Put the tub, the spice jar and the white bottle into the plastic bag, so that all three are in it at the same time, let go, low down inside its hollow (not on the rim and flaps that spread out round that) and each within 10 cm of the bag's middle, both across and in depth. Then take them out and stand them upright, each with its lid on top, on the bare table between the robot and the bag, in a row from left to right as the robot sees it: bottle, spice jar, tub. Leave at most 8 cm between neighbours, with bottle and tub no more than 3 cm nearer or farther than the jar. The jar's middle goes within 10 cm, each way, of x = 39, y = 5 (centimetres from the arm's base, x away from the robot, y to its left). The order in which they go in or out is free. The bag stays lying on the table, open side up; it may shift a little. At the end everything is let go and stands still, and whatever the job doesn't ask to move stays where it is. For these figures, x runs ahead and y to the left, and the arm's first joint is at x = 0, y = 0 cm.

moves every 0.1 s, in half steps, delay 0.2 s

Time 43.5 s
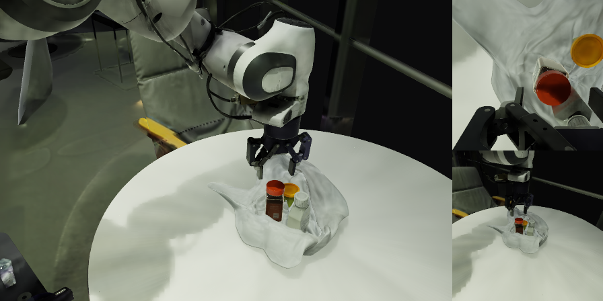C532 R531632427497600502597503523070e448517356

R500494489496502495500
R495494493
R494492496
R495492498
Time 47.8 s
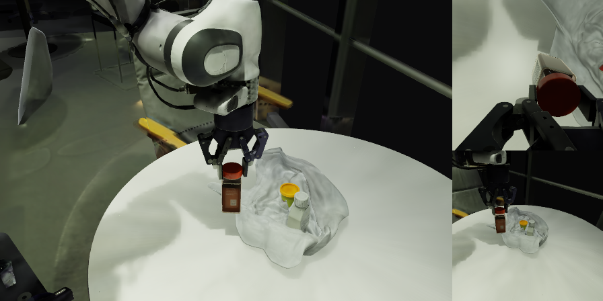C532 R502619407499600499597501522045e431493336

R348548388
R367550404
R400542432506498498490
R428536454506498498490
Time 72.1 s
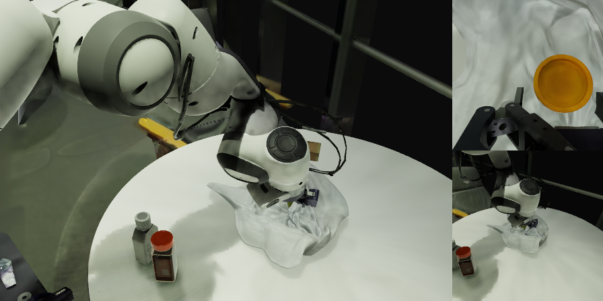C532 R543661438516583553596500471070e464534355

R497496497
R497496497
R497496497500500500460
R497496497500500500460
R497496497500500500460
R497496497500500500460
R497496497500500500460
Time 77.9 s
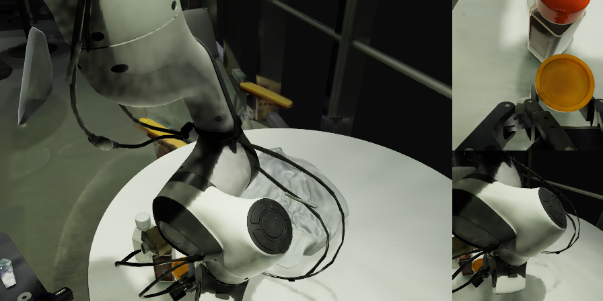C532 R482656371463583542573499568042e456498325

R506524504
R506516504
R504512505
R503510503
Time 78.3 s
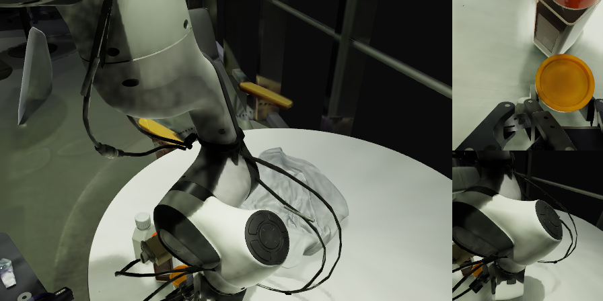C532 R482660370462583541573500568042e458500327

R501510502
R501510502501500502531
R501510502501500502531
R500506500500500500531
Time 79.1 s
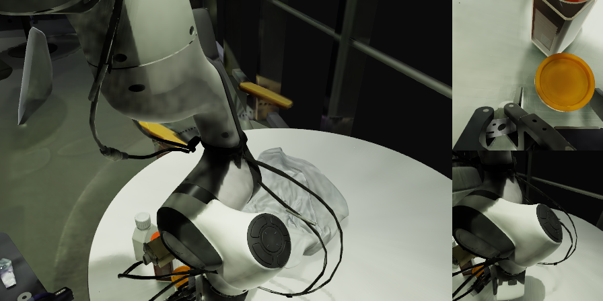C532 R482662371462583541573500568072e460502328

R509466471
R521434458
R531402446
R523368453
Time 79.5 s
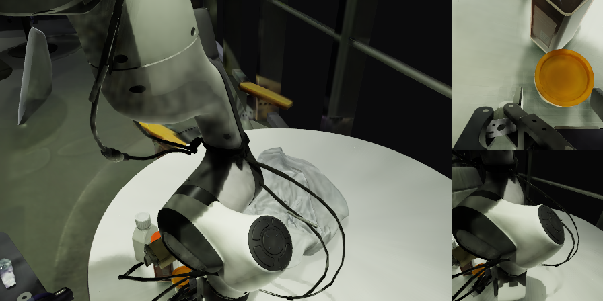C532 R484662370463583541574500567072e459501327

R510346462
R488358474
R473378480
R467418480495498504500
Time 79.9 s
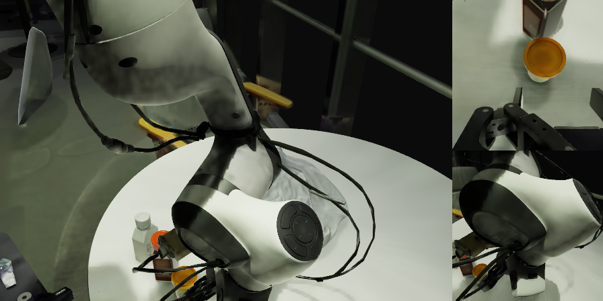C532 R491648365463583543573498568072e454495320

R466450478493498505500
R468474478493498505500
R472484476493498505500
R475484479493498505500
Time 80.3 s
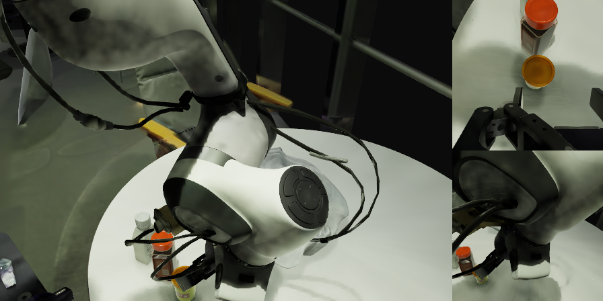C532 R491638366464582544574497568072e446489315

R478484480493498505500
R480482486495498504500
R485482493
R490486497
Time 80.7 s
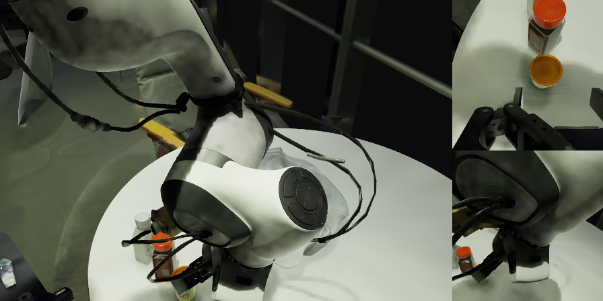C532 R489638364462583542573499568072e445489314

R496492500
hold
R502504499
R502506499
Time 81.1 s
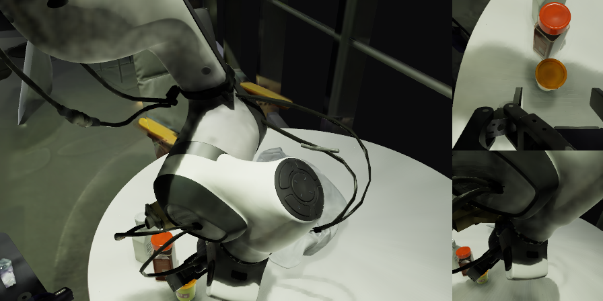C532 R487635363462583541573500568072e443487313

R504506499
R504506500
R503506501
R503506501
R503506501
R503506501
R503506501
R503506501
R503506501
R503506501
R505504502
R505502502
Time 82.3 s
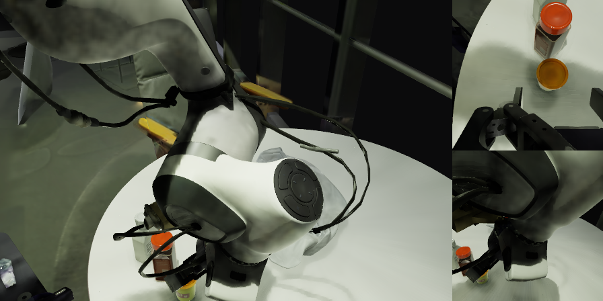C532 R487635363461583541573501568072e443487313

R505500502
R503500503
hold
hold
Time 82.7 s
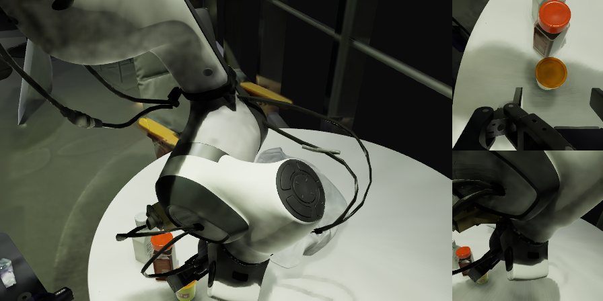C532 R488636363461583541573501568072e443487313

done
